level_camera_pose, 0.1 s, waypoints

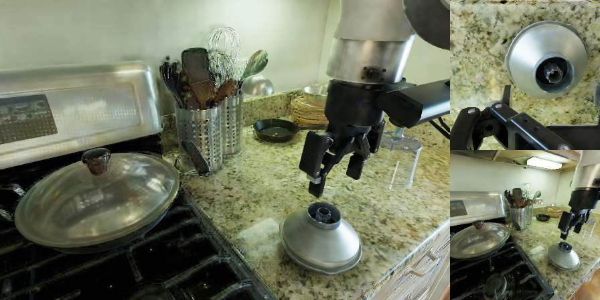R 171 244 337, -2 100 -1, -86 -2 -52, 88. Camera 381, -1 47 89, 100 1 0
R543561334498600499414498448088

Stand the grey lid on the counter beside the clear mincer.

R541562333500600501413500450088
